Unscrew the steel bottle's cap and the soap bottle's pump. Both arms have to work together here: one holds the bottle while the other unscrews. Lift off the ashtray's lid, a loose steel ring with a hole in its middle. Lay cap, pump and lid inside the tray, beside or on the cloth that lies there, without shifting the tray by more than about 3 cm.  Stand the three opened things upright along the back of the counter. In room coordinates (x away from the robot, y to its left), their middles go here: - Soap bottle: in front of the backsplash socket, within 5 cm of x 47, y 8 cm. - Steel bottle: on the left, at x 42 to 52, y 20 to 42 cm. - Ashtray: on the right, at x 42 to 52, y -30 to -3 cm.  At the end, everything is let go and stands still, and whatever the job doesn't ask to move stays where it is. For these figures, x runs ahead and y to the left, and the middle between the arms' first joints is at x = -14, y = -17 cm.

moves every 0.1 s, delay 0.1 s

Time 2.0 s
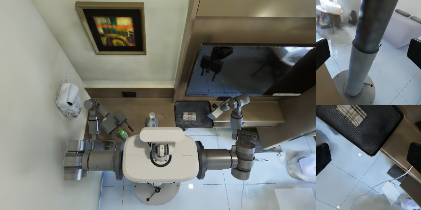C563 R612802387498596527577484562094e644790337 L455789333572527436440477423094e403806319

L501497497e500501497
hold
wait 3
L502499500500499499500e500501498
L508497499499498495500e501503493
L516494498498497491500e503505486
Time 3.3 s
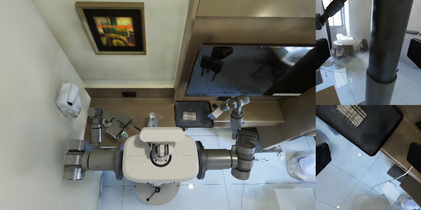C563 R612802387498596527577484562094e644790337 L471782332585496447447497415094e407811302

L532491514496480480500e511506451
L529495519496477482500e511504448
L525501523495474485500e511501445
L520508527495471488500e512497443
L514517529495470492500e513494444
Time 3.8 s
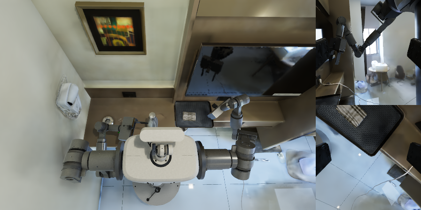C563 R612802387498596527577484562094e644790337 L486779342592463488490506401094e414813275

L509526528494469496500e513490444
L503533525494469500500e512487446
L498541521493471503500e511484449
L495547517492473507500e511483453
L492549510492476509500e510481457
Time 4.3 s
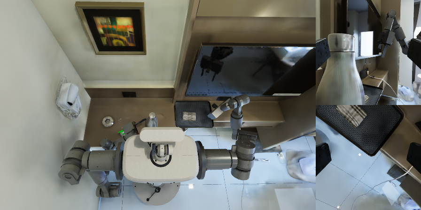C563 R612802387498596527577484562094e644790337 L488795357582463544546497411094e421807247

L489548504492479511500e509481461
L488546500492482511500e508481466
L490541495493485510500e507483472
L491534493494489509500e506486478
L493526493495493507500e504489485
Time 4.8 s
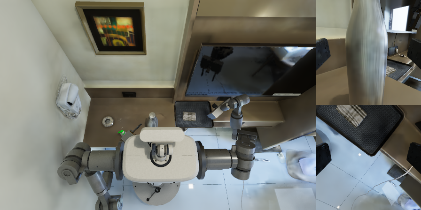C563 R612802387498596527577484562094e644790337 L482819358566485574574499433094e425798229

L496514496497496504500e502494491
L499505498e501498497
hold
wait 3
L504500505
L508500509
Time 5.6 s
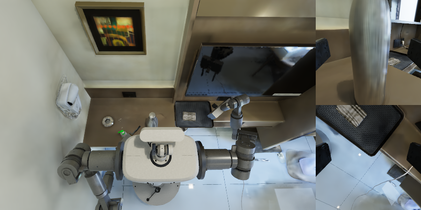C563 R612802387498596527577484562094e644790337 L481824357563491578578501437094e426795226

L509500510e485509508
L509500510e479511509
L507500506
L507500507
L509500509e489508510
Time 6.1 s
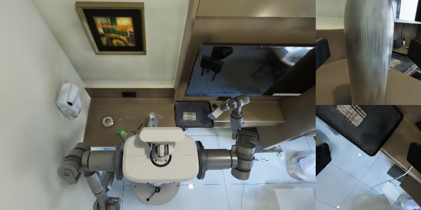C563 R612802387498596527577484562094e644790337 L486824361563491578578501437094e422799230

L510499510e485509512
L509500510
L506500508
L506500507
L508500509e491507512
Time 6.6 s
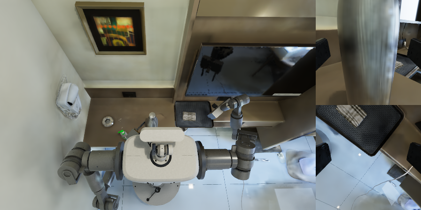C563 R612802387498596527577484562094e644790337 L490824366562491578578501437094e419802235

L509499511e489509514
L509500511
L506500507
L506500507
L507500509e496506512
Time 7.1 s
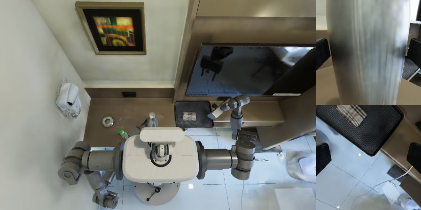C563 R612802387498596527577484562094e644790337 L494824371562491578578501437094e418805240

L508499509e494506513
L507500508
L506500508
L503499505
L501500502500500500482
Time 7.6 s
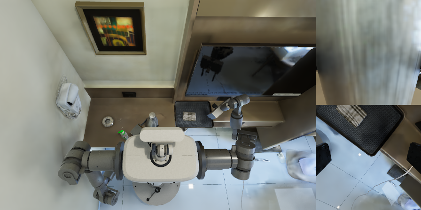C563 R612802387498596527577484562094e644790337 L497824375562491578578501437094e417807245

L500501500500500500482
L500500500500500500488
L500500500500500500488e495501502
L500500500500500500488
L500494500
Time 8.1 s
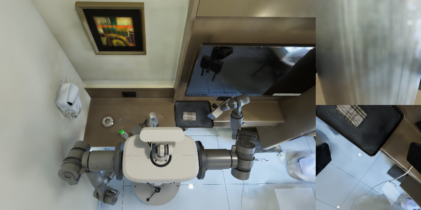C563 R612802387498596527577484562094e644790337 L498824376562491578578501438089e416807246

L500488500
L500487499
L501485500
L501486500
L501487499
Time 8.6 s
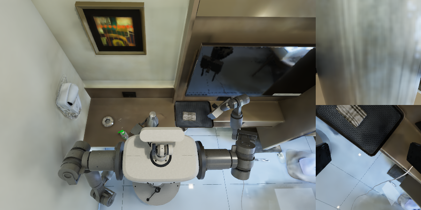C563 R612802387498596527577484562094e644790337 L498820376562492578578501438089e412808246

L501492499
L500498499
hold
hold
hold
L503495500501501499490e501501502
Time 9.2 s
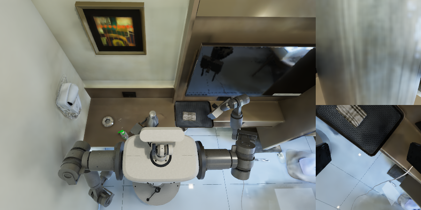C563 R612802387498596527577484562094e644790337 L498817375562492578578501437089e409809247

L510486500503504497490e503503508
L519475499506509495490e505505515
L528467496509513494490e508506521
L534463491510517494490e510507527
L538464485509521495490e511507531
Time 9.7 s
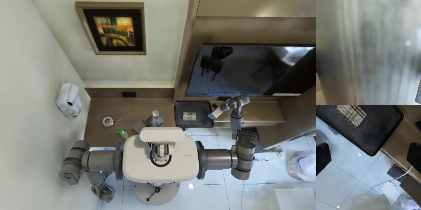C563 R612802387498596527577484562094e644790337 L508806374573480565567502426089e412811254

L539470479508523498490e512506534
L538479475507525501490e512505535
L535489473505525504490e512504536
L529498473503524508490e512502535
L522507476501522510490e511501533
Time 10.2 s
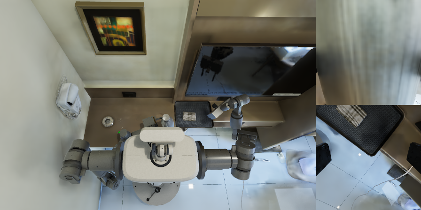C563 R612802387498596527577484562094e644790337 L528795361594476523526510404089e418813272

L516511481500518511490e510500529
L511512486500514510490e508499524
L506511491500510508490e506499518
L503507495499505505490e503499510
Le501500503
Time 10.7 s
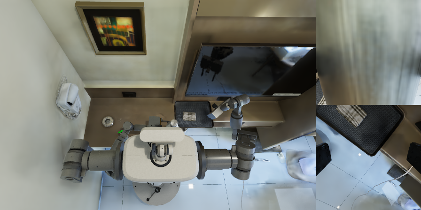C563 R612802387498596527577484562094e644790337 L535801353600494496497510401089e422813285

hold
hold
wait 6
L476515513499500506490e485501509
L419545545497498521490e453501528
L374556571497494531490e430497541
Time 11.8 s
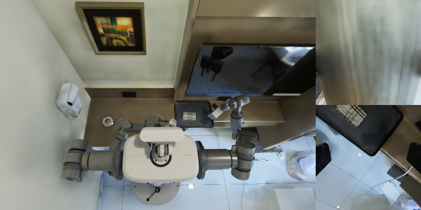C563 R612802387498596527577484562094e644790337 L526807357600503495495507400089e418813288

L392536560498493525490e443493534
L452511527500496511490e475496514
L492501504
hold
hold
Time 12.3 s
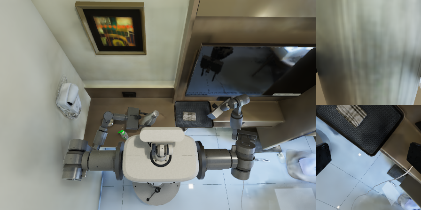C563 R612802387498596527577484562094e643790337 L491819375595530502501503400089e399812299

hold
R492500502500500501500e495501503
R471499507499501506500e482501511
R444496512498503511500e464500522
R420491514496503514500e448498531
R400484512494502515500e434492535
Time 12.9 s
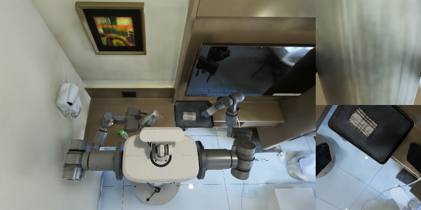C563 R595801390488596524580495559094e632789342 L491819375595530502501503400089e399812299

R388476506493502515500e424486536
R383470497492501513500e420480531
R384466486492500511500e419475525
R392464476492500508500e422472517
R406467470493500505500e430471510
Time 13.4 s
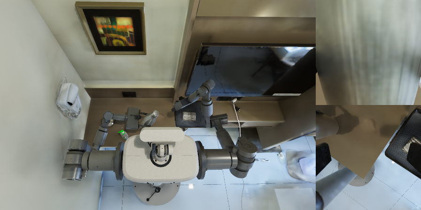C563 R536788387466594511581523553094e594781357 L491819375595530502501503400089e399812299

R424471469495499503500e442474504
R445478473496499501500e456479500
R468487482e474487499
R488496493e491496499
R498499499
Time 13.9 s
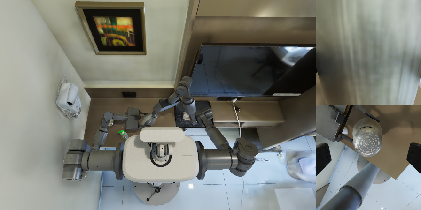C563 R505776374463593503580531552094e569770359 L491819375595530502501503400089e399812299

hold
hold
hold
R498506501499500500476
R496512501499500500476
R496513501500500501493
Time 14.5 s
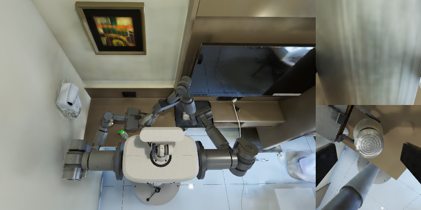C563 R504777374462593503580531552075e569770359 L491819375595530502501503400089e399812299

R496513501
R497509501e509502503
R497509501e509501503
R496512501
R495513500
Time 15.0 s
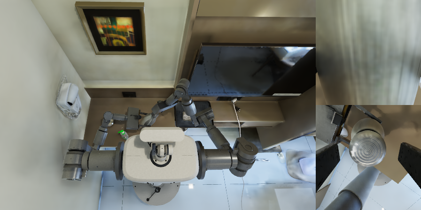C563 R502783375462592503580531552072e572774358 L491819375595530502501503400089e399812299

R495513500
R497507500
R499502500499500500463
R500501500499500500463
R500500500500499500483
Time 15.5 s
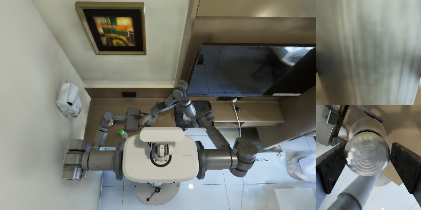C563 R500787375462592502580532551049e573776356 L491819375595530502501503400089e399812299

R500500500500500500489
R500500500500500500489
R500500500500500500489
R500500500509478499490
R500500500518456498490
R501500501520451498490
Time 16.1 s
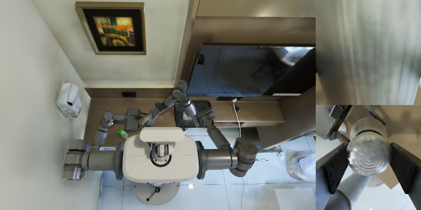C563 R500788375462592502565525572046e575775358 L491820375595530502501503400089e399812299

R501500501520452499490
R501499501520452499490
R501500501520452498490e510492509
R501500501520452499490e506495505
R500500500519452499490
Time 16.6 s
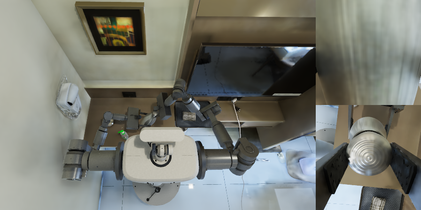C563 R500787375462592502475487596046e584768367 L491819375595530502501503400089e399812299

R501500500520452498490
R501500501520452499490e506494505
R500500501520452499490e502499501
R500500500520453499490
R503495500511474499490
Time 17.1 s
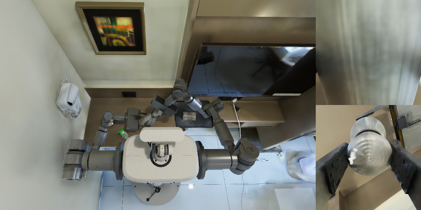C563 R500787375461592502411462524046e588764370 L491820375595531502501504400089e399812299

R505489500502496499490e490503496
R505487500e484508492
R505488499 L499502500
R505488500
R505488500e488503495
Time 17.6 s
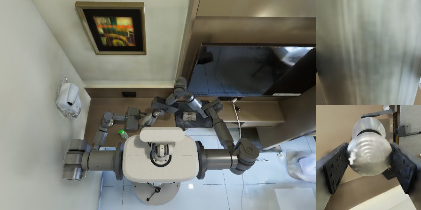C563 R502782374462592502408462510046e586764370 L491819375595530502501503400089e399812299

R505487500e485505493
R505488498
R503492499
R501497500
Re494504496
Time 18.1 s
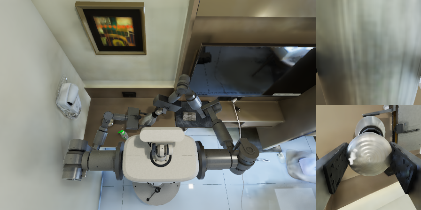C563 R506777375462593502408462511046e583763369 L491819375595530502501503400089e399812299

Re494504496
hold
hold
hold
hold
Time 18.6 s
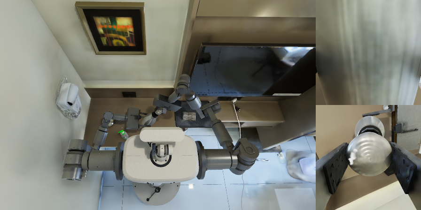C563 R506776375462593503408462511046e581764369 L491819375595530502501503400089e399812299

L498497507500497498490e501500498
L493489526502491493490e504501495
L483481551505483488490e508501492
L466476571507474484490e512502489
L443477584507467483490e514502486
L419483586507461484490e517501485
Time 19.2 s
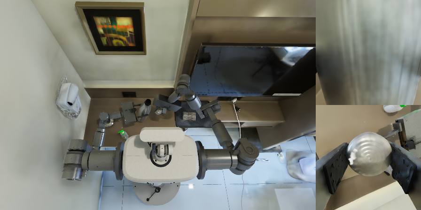C563 R506776375462593503408462511046e581764368 L479811400593509534534509406089e403812295

L395493581506457487490e518501484
L381508563503457489490e518500485
L378519542500459492490e518500486
L387525522498465495490e516499488
L412525508497473497490e512499492
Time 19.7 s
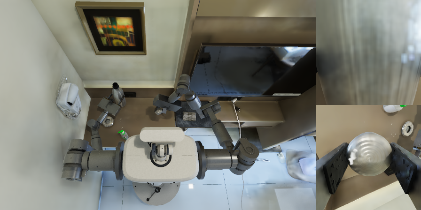C563 R506776375462593503408462511046e581764368 L413814434536490593593503464089e412812288

L448517501498484498490e507499495
L483506499499495499490e503500498
L498500500
hold
hold
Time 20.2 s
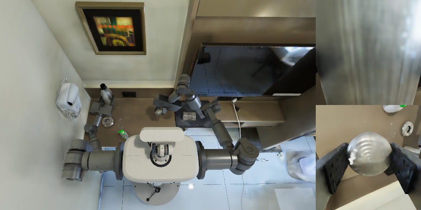C563 R506776375462593503408462511046e582765368 L400819434522492597598501478089e415812286

hold
R502516511496508500490e507510496
R513561537488529498490e525533485
R541621560481552493490e546556468
R534587538488534494490e532538476
R561612527489536489490e536540467
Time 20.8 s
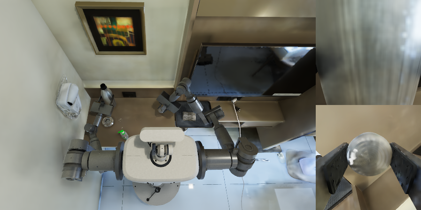C563 R514806391469595502423473557046e593778360 L400819434522492597598501478089e415812286

R606669525488552481490e552553447
R579613505492530485490e535534463
R572585489495521486490e526522469
R572580489497521487490e525520470
R542543487498509493490e515511482
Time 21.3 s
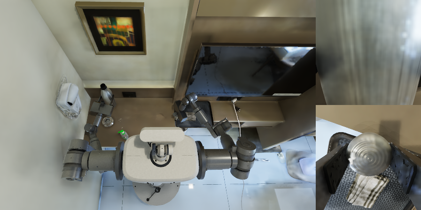C563 R555866397497600501468498595046e610795343 L400819434522492597598501478089e415812286

R505506499
hold
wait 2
R500506500 L500506500
R500512500 L500511500
R500513499 L500513500
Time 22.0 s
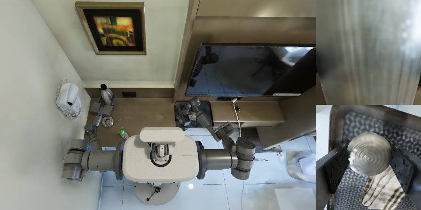C563 R562874396500600500473500596046e614798338 L400820434523492597597500477089e415812286

R500513500 L500513500
R500509500 L500507500e491501497
R500505500 L500504500e489501496
R500505500 L500506499
R500504499500500499515 L500503500500500500514
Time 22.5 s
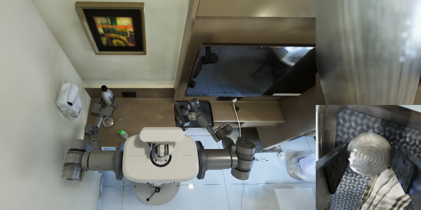C563 R562879397500600501473499596046e613799338 L401825434522492597598500478089e413812287

R500501499500500500515 L499501500500500500505
R500500500499500500505
hold
hold
hold
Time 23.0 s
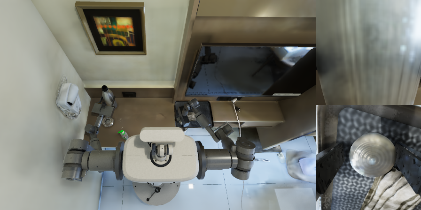C563 R562880396501600500473501596060e613799338 L401824434523491597597500477094e413812287

R500494500500509500500 L499501494
R500488500500517500500 L497501488
R500493500500509500500 L498501492
R500493500500510500500 L498501492e491501489
R500488500500517500500 L497500488e490501485
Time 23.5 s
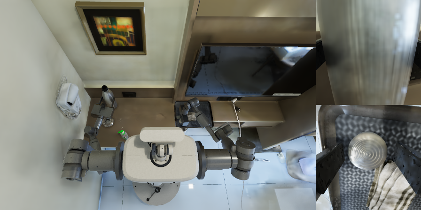C563 R562876397500600500490500599060e612799337 L400825431522491597597500478094e413812284

R500492500500510500500 L498501492
R500492500500510500500 L499501492
R500488500500517500500 L497501488
R499493500500510500500 L498501492
R499499499500523500500 L498501492
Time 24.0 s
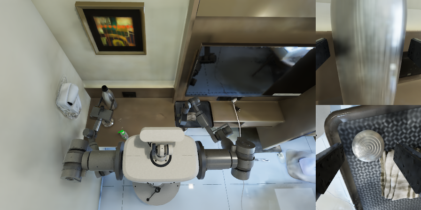C563 R562871397500600501517499599060e610800336 L399825425522491597597500477094e411813278

R500500499499543500500 L497500488e492500486
R500501499499530500500 L498501491e491500488
R499500500500529500500 L498502491
R500500499500541500500 L498500489
R499501499500530500500 L497501491
